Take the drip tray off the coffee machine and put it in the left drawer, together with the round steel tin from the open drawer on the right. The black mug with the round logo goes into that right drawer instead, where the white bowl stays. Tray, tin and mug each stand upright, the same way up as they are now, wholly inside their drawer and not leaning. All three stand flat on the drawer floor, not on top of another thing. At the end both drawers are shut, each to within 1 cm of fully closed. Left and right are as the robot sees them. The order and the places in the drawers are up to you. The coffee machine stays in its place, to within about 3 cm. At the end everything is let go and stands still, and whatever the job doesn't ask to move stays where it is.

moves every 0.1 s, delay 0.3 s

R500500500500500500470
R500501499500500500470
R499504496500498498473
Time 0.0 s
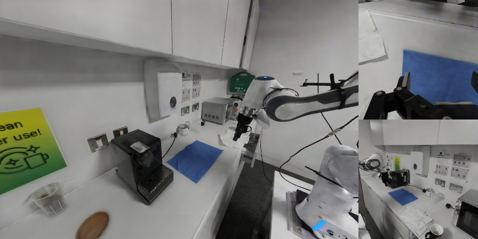C521 R583584396493596526448519417088e687506312

R499507493500497497484
R498515484501492492494
R498523476502489488500
R498534466503483482500
R498542459504479478500
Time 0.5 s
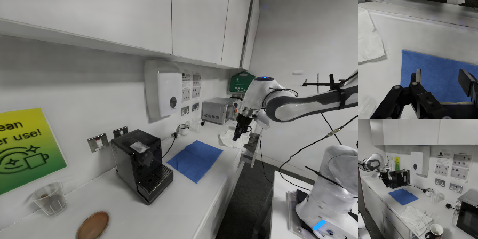C521 R582585394494596526450520416059e685505312

R497549453504475474500
R496553450504473472500
R495555448505472471500
R494556449505472470500
R492554452506472472500
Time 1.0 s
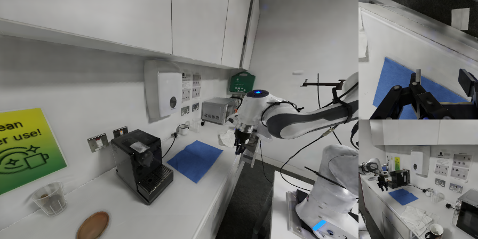C521 R581598379510595529475531408059e680504315

R488552455507473475500
R484549462510475483500
R481548468512476490500
R479545477516476500500
R476544483517476509500
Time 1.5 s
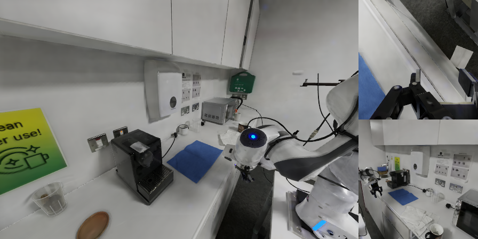C521 R579620359528585544522539411059e664502322

R476543487518476516500
R478542490518476520500
R480540491517477522500
R482539491515477522500
R484534492512481519500
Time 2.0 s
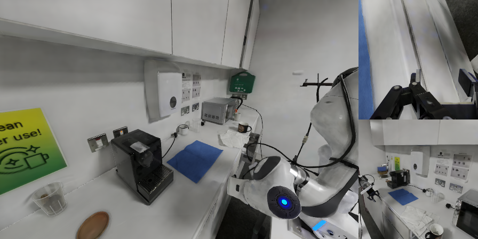C521 R571636352508572569546559434059e647504327

R487528494511484517500
R489519495508489513500
R491513497506492509500
R494506499504496506500
R494501501503498505500
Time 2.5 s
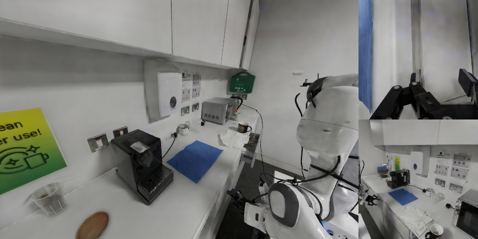C521 R565649349472555579544580460059e633509332

R494498502502499504500
R494497502502499503500
R495497502502499502500
R496497502
R497498501
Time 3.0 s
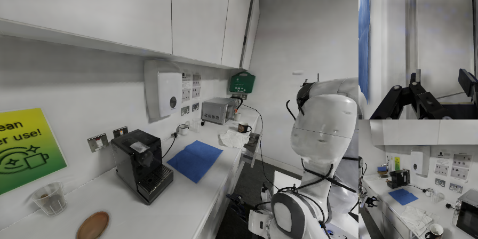C521 R564652348465551579542584464059e627512333

R498499501
hold
hold
hold
hold
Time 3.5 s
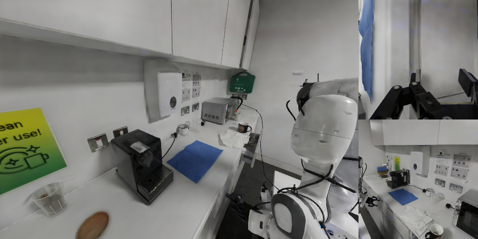C521 R563651349464549579541585466059e626512333

hold
R500501501
R496503503
R493505506
R490508508
R489510510
R489511509
R490510509
R491508507
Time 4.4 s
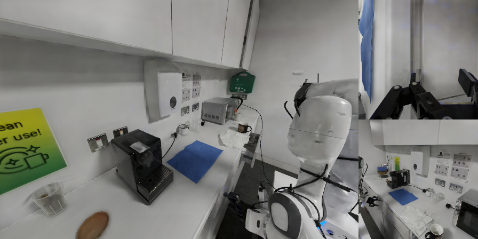C521 R561652350463548579541585467059e625513333

R492506507
R493505507
R493504507
R495505506
R497506505
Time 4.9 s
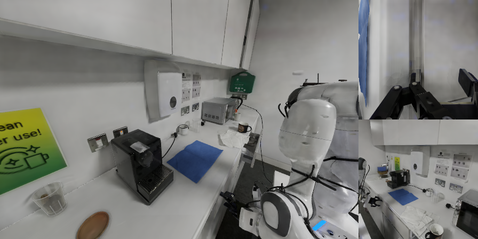C521 R557655353463548580541585467059e621516336

R499508503
R500510502
R501512502
R501513501
R501513502
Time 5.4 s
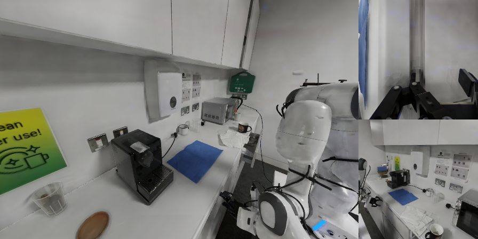C521 R556655354463548580540586468059e620517336

R500513502
R500500500500500500500
hold
hold
hold
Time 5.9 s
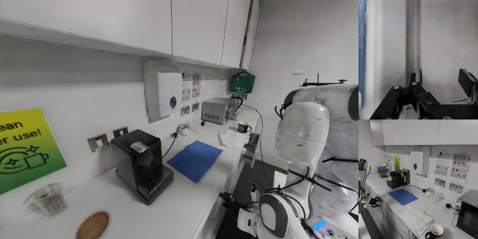C521 R556656354463547580540586468059e618518336

R500501500
hold
R500506500
R501511500499501499500
R502516499
R503521499497501499500
R508523495497501498500
R512524492496501497500
R521523485496501497500
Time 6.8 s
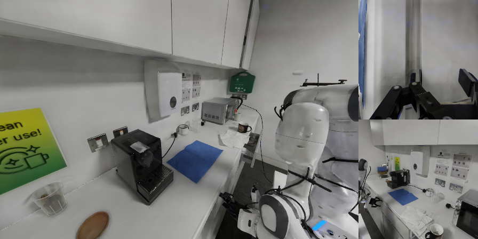C521 R556657354462546580539587469059e618518336

R529523478496501496500
R542523467496501496500
R554523457495501495500
R564523449495501495500
R569522445494500495500
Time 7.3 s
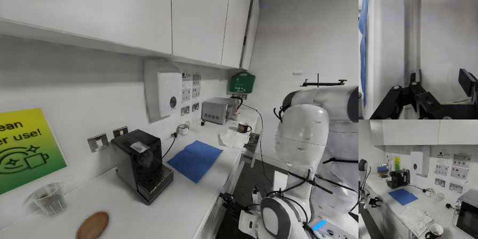C521 R557657353462544581537588470059e617519335

R570522444494500494500
R569522445493500494500
R567522447493500494500
R565522448493500494500
R564521449493501494500
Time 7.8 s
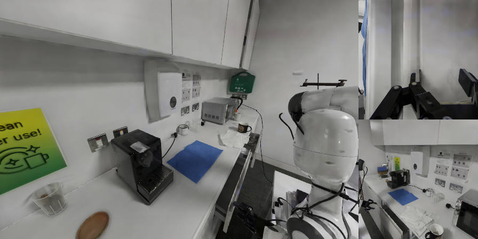C521 R572657340462542582536589471059e618518328

R564521450493501494500
R560521453494501494500
R557521456494501494500
R550521462495502494500
R544521466495502493500
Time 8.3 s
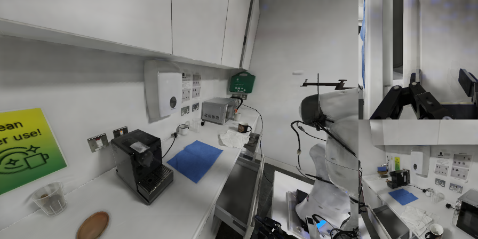C521 R590657325461543581536588470059e619518319

R537521472495503493500
R533521475494503493500
R527520480494504493500
R524520483494504493500
R524521483494504493500
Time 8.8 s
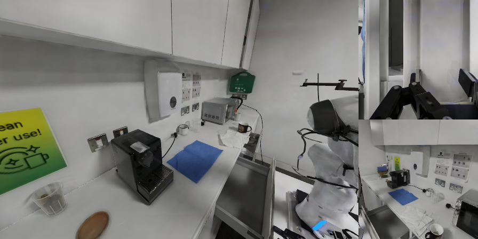C521 R601657316459543580536589471059e619520313

R524521483494504493500
R524521483494503493500
R524521483494503492500
R524521483494503492500
R524521483494503492500
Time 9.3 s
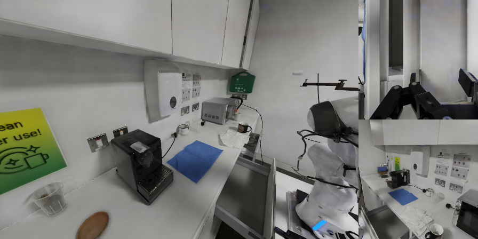C521 R602657315459542581536589471059e619521312

R524521483494503492500
R524521483494503492500
R523520483494503492517
R523520483494503492517
R522516484494503493514
R518508488495503494505
R507491497498503497500
R499479504
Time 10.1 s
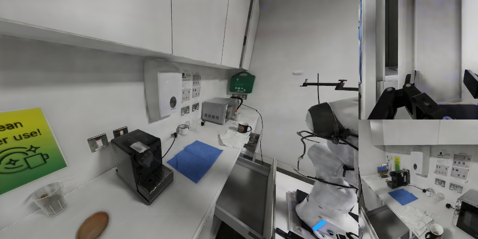C521 R604659313460546580538587469074e618521312

R494466507
R490455510
R483444512501500501500
R477437514503499503500
R463432516504498504500
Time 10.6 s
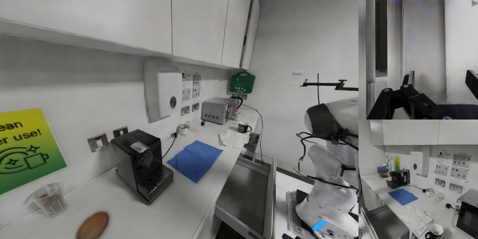C521 R607659309465551579541584465076e620520313

R453431517505498505500
R441431518506499506500
R434432517507499506500
R430434515507500505500
R428437513506501504500
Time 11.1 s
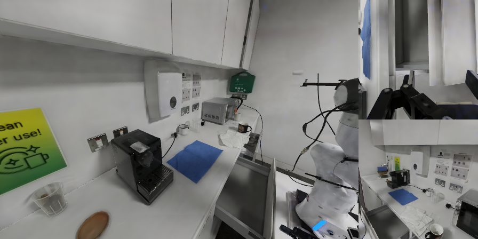C521 R597641309465549579540585465076e641507316

R425440514507500503500
R424442515507500503500
R424452518506499503500
R424463520505497503500
R422479524503494503500
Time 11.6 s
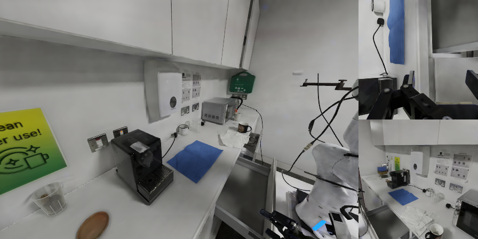C521 R571620311461543581534589470076e652504317

R420493528501492502500
R417505530499490502500
R416512532497488501500
R415514532497487501500
R415514531496486502500
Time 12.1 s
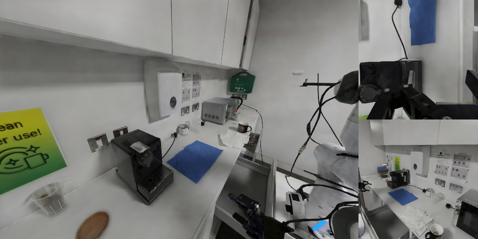C521 R541609318452537579530592474076e643506322

R415513530496486502500
R416512529496487503500
R420512529496488503500
R424512529497490503500
R435512529497492502500
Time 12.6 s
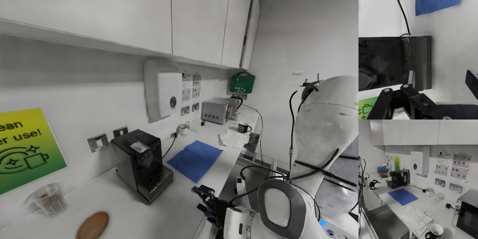C521 R510614329437539568530592475076e628511332

R443510528498494501500
R453507526499496500500
R460503525
R466498522
R471495521
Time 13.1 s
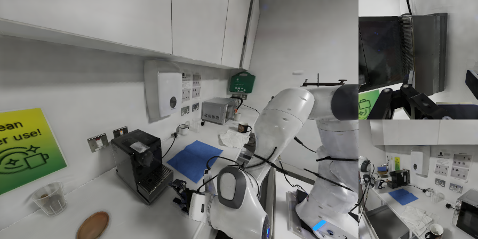C521 R486620339429540559530592474076e615521342

R476493519
R479493518
R483492516502498500500
R485492514502498500500
R489492512502498500500
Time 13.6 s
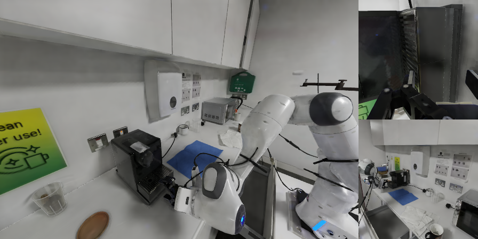C521 R476623345429540558530591473076e609527346

R491491511502498500500
R494491509502498499500
R495491509502498499500
R496491508502498499500
R497491508502498500500
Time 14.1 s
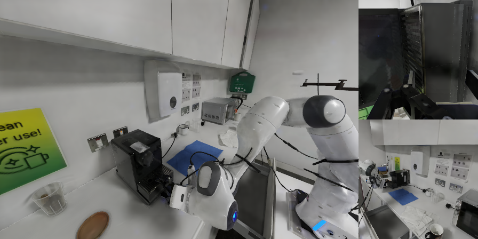C521 R473623348429540558530592473076e608529347

R498491509502498500500
R498491509502498500500
R498491508
R499492505
R501494502
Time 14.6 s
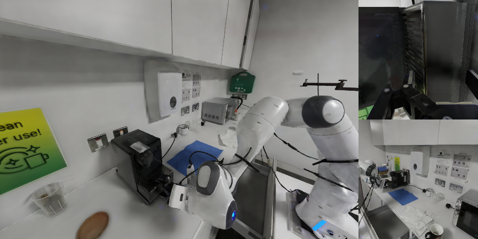C521 R472623348429540558530592473076e607530347

R501494502
R501494502
R501494502501500501460
R501494502501500501460
R500493503501501501460
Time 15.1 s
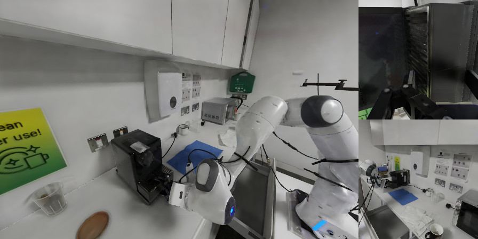C521 R471622349428540557531592474076e608530348

R498493505501501501460
R498493505501502501460
R498494505501502501460
R498494506501502501460
R497494506
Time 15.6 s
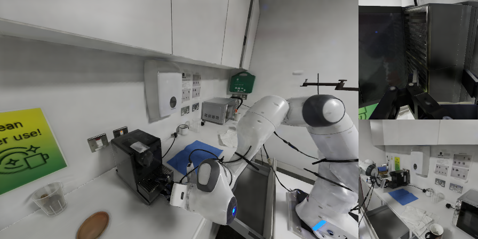C521 R472622348428541556532591475065e608529348

R497494506
R497494506
R497494506
R497495506
R497495506
R498496505
R498496505
R502497502
R505497500
R512497495
R518497490501502501460
R527492484500502501460
R536488477500503501460
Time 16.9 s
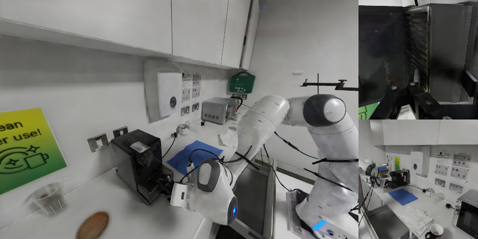C521 R473622348428540556532591475063e609528347

R551484472500507501490
R564481469499511500460
R580481467498519500460
R591479477499527500460
R600480487499535500490
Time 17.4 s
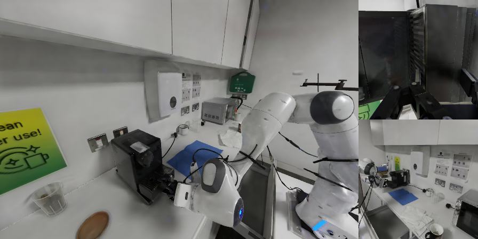C521 R478620346429540558532592475059e612525345

R605482493499539500490
R607484495499541500490
R607486496499542500490
R606488497499542499490
R604489498499542499490
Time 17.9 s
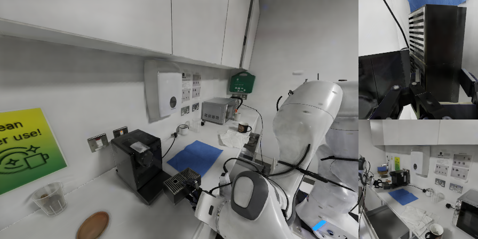C521 R508614337455545577522589461059e622515335

R601491504498542499490
R599492508498542499490
R596493515497542500490
R594494521497542500490
R592496527497542500490
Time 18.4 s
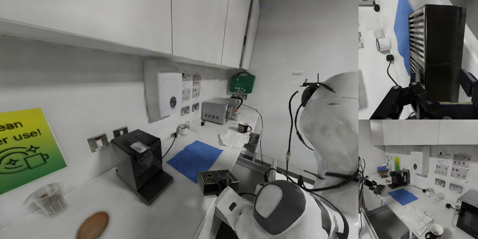C521 R544611337500548588498588452059e628511329

R592497530497541500490
R588505533498534500490
R585513534498527499490
R576528537499516500490
R569539540499509500490
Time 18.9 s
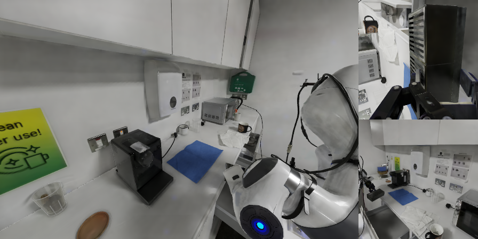C521 R574612347543553573472585454059e636507330

R559549540500503500490
R550554540500500500490
R536558536
R525562531
R515567521
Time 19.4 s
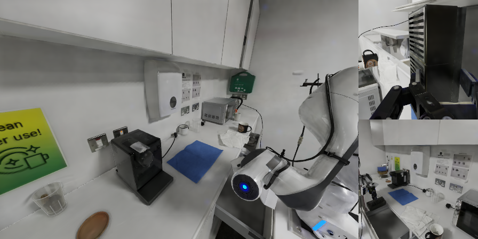C521 R596624364555555563464583458059e644505331

R509573513
R505576505500501497490
R503577500500501497490
R501569496500502497490
R500561495501502497490
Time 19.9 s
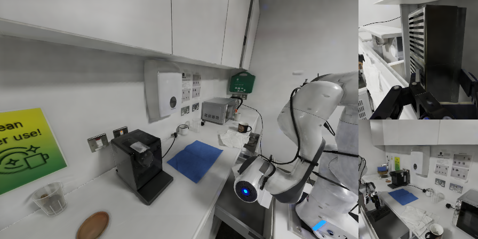C521 R604649376552556565463583458059e633510341

R499547494501501497490
R498536494
R498524494
R499516495
R500509496
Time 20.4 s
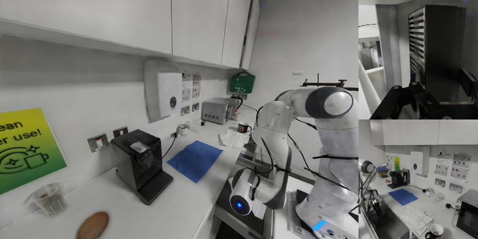C521 R605668377553556563464583457059e617521351

R501506495
R502506495
R502506494
R502505495
R502504496
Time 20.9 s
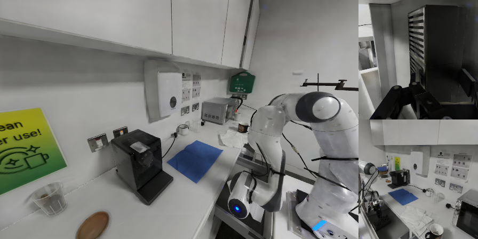C521 R604672377554556563464583457059e613526353

R502503497
R502503498
R502503499
R502502499
R502502499
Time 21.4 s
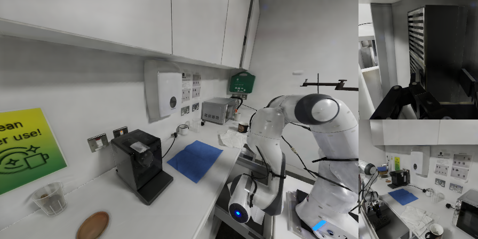C521 R604673376554554565466584458059e611527352

R502502499
R502502499499501501515
R502502499499501500515
R502502498499501500515
R502500499499501500509
R499496499
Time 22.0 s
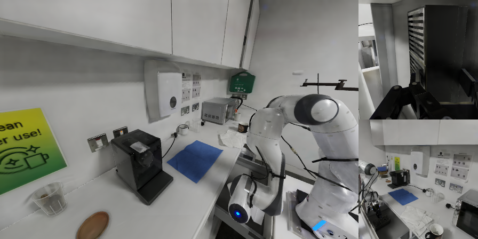C521 R604673376554554565466584459062e611527352

R498493499
R496490497
R496487495
R495479492
R494470490
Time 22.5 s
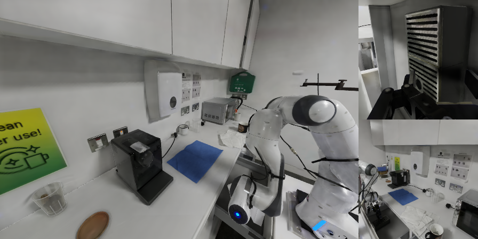C521 R604674375554554565465584459074e611528352

R495456493498499500500
R497444496497498501500
R504432504495498502500
R511424510494498504500
R522424522490498505500
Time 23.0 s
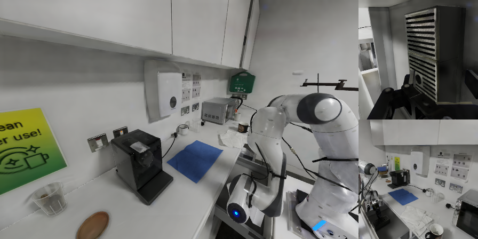C521 R601671373554556563463583458074e614525350

R531428530487498506500
R544437541484499506500
R553444549483499505500
R561453556481500504500
R565460559480500503500
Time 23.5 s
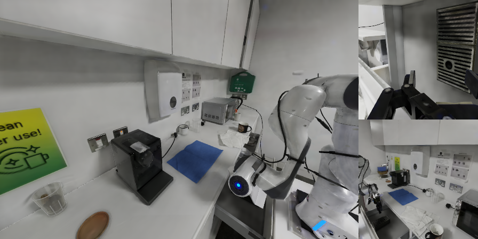C521 R602650378551565556458576450074e635509342

R565466559479500502500
R564470558478499502500
R561473556478499503500
R558475556478499503500
R555479558481499505500
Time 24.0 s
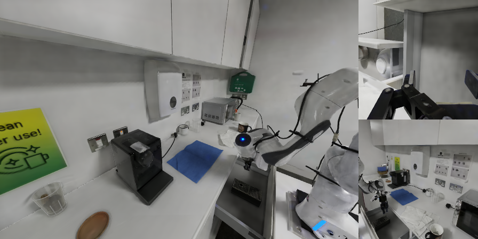C521 R623635401551578537454561435074e661501331

R551483562484499507500
R549490565488499510500
R548497567490499512500
R547504570493499514500
R547508572495499515500
